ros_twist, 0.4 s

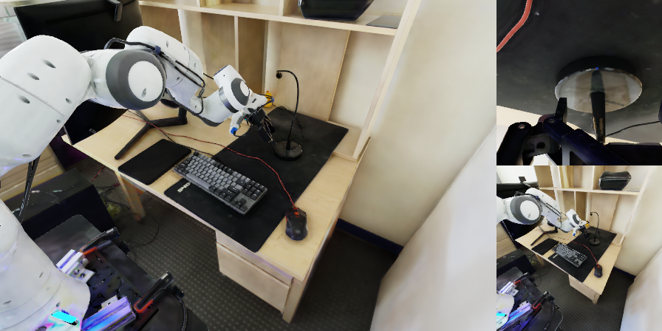R 837 -70 73, 33 -50 -80, 85 53 2, 88. Camera 67 -469 631, 64 44 -63, 57 -82 1

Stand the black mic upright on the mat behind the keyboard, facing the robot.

twist: {linear: {x: -0.003, y: -0.001, z: 0.001}, angular: {x: -0.01, y: 0.00, z: 0.00}}
gripper: {position: 0.088}
